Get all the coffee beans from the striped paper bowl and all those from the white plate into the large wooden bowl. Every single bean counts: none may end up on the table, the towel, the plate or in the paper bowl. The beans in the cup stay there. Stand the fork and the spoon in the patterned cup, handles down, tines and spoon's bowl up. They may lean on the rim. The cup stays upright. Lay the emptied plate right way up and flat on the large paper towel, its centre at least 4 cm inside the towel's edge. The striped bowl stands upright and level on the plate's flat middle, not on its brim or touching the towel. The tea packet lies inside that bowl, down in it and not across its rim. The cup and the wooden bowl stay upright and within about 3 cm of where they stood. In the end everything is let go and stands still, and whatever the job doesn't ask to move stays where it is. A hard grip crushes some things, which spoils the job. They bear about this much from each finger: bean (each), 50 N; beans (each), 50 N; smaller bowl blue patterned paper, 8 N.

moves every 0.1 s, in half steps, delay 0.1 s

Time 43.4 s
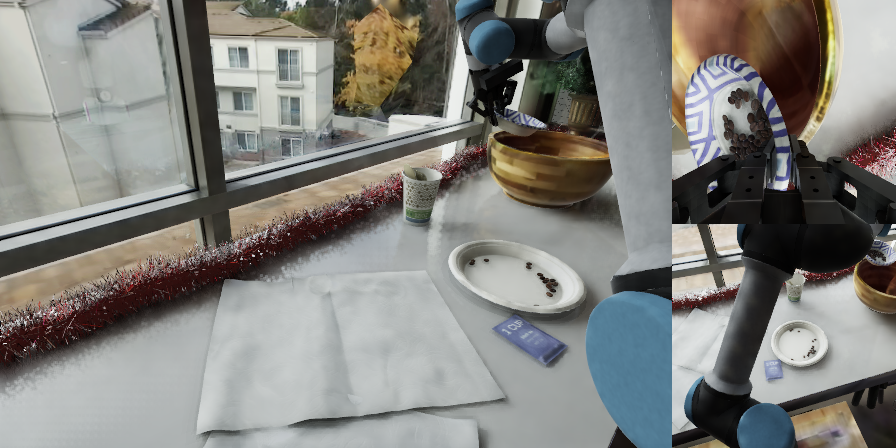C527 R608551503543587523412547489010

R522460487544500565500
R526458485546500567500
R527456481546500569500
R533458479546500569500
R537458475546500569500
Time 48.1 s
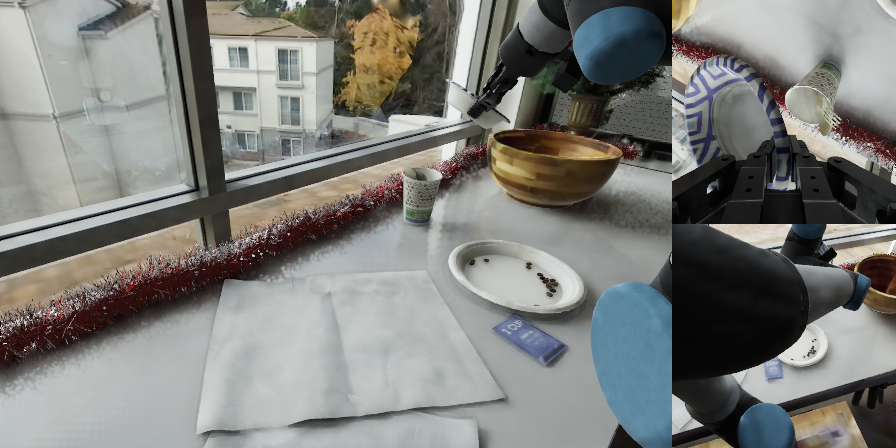C527 R562534428480577561456548424010

R330586371509462418500
R338610385508470438500
R347632397507478454500
R363658418503486472500
R378678434502492484500
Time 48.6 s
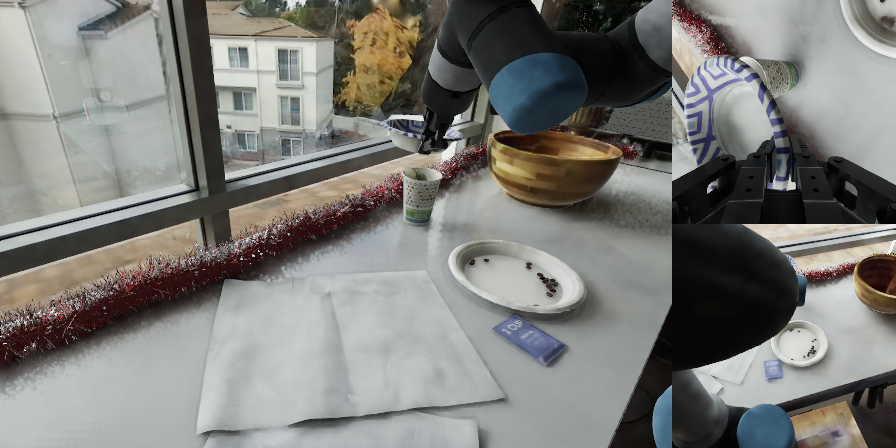C527 R537548411500578562492562422010

R403694457502496492500
R421704472
R444696488
R462684495
R478650499
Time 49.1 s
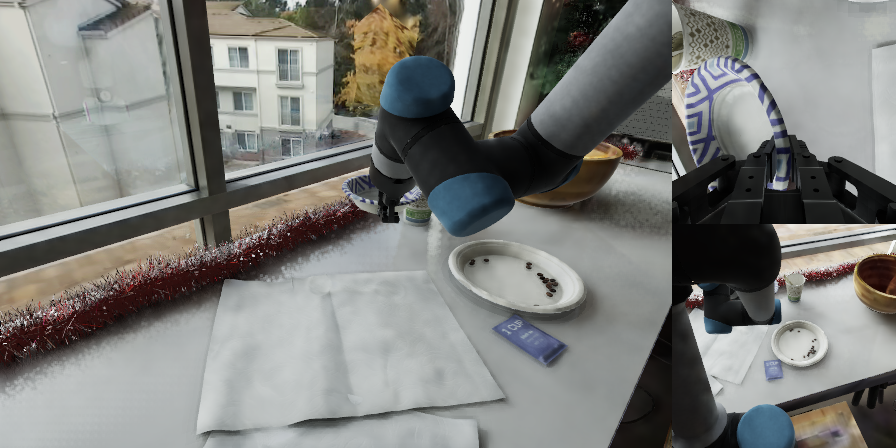C527 R522576405502578563497563422010

R488618498
R494580498
R498552498
R498530498
R500516498
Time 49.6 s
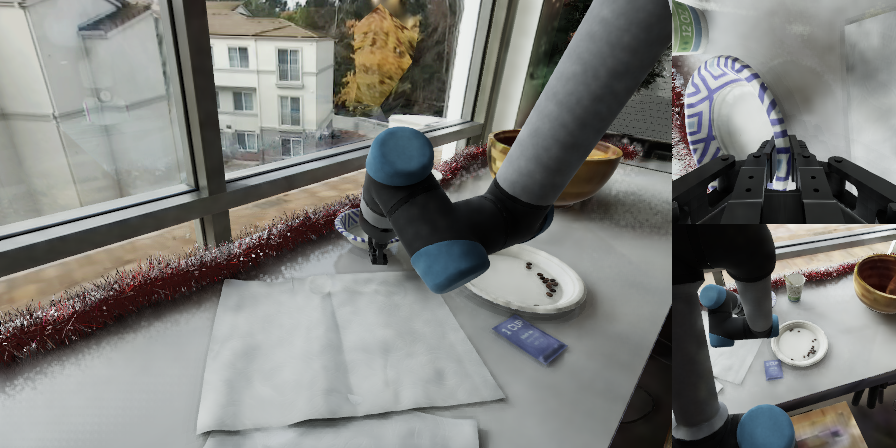C527 R520592405502578563497563422010

R500510498500500500507
R500506498500500500507
R500504498500500500507
R500502498500500500507
hold
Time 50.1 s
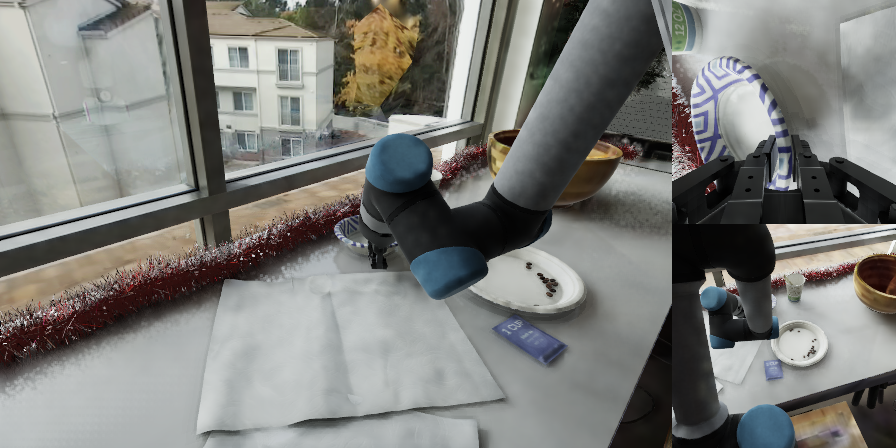C527 R520594405502578563497563422015

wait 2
R500494494
R500486488
R501464472500502498500
R505444460500504498500
R520422439500520498500
